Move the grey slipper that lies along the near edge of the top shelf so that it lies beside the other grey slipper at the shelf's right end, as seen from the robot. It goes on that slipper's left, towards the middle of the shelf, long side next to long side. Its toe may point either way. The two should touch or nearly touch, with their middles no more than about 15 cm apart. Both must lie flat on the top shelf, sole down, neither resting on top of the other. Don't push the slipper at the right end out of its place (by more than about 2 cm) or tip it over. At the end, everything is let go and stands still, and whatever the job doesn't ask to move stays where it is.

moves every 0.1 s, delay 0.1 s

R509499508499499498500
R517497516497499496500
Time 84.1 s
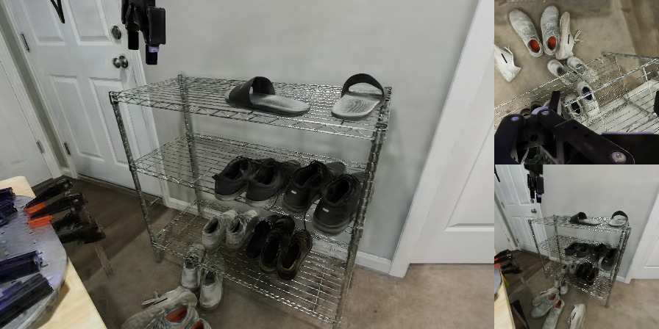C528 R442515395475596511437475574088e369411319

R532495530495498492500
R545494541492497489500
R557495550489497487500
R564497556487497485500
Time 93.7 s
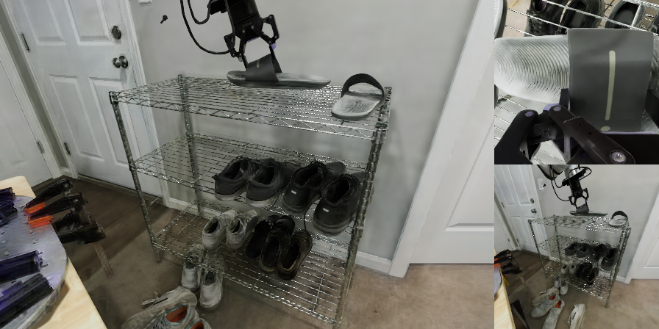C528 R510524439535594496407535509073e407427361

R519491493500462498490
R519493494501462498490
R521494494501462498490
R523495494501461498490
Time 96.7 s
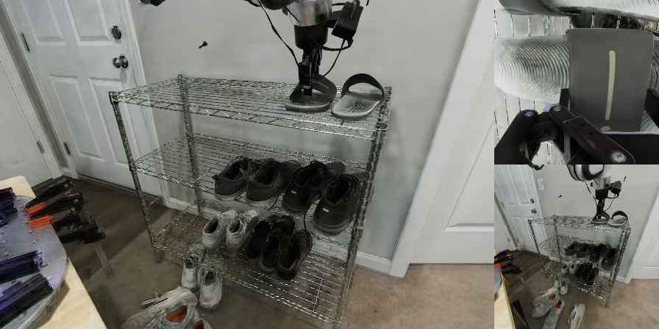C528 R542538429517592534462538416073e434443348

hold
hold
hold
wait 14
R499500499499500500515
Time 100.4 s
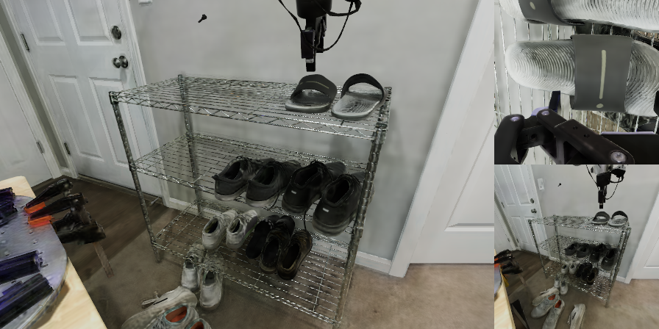C528 R541521423520593532462537415088e428435345

R488495498502499502500
R491504502503499502500
R495505503502499501500
R500502502
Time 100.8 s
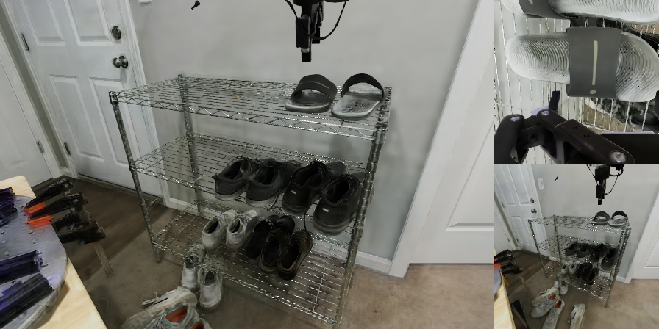C528 R537518421517593533461537415088e424431343

R503498502
R504496502
R504497502
R503498501
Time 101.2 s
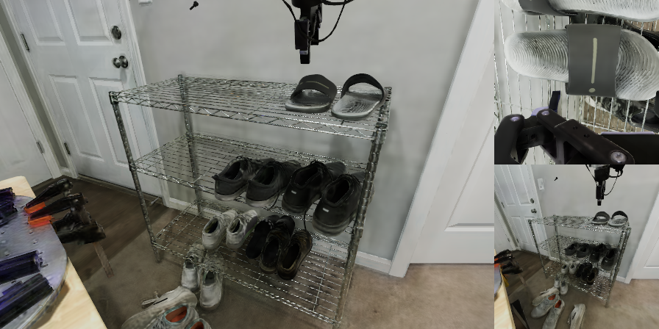C528 R538518421518593533462538416088e424431343

R502499501
hold
hold
hold
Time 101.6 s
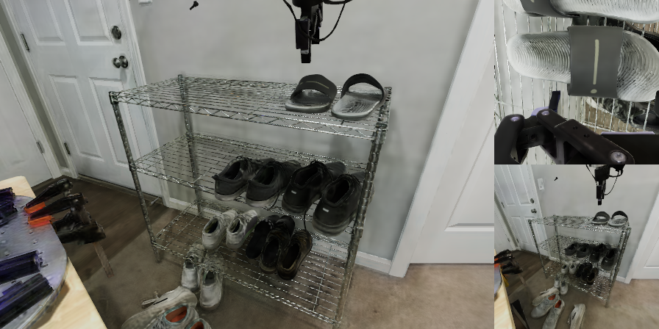C528 R538517421518592534462538416088e424431343

hold
hold
hold
hold
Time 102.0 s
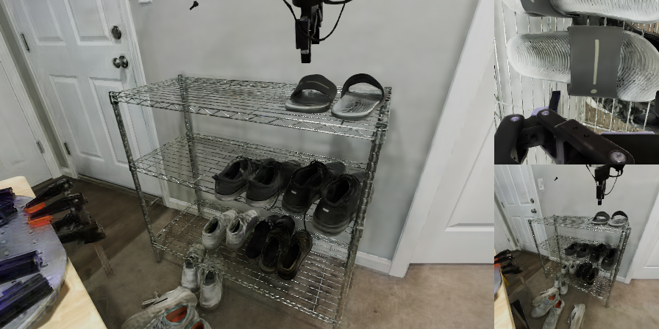C528 R538517422518592534462538416088e424431343

hold
hold
hold
hold
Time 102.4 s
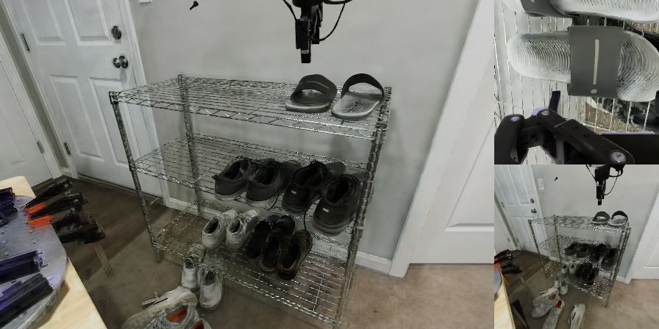C528 R538517422518592534462538416088e424431343

hold
hold
hold
hold
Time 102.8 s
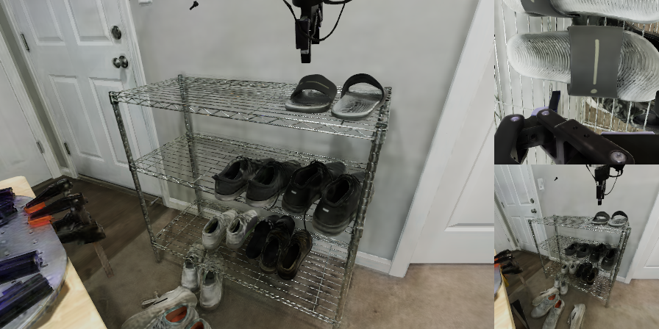C528 R538517422518592534462538416088e424431343

done
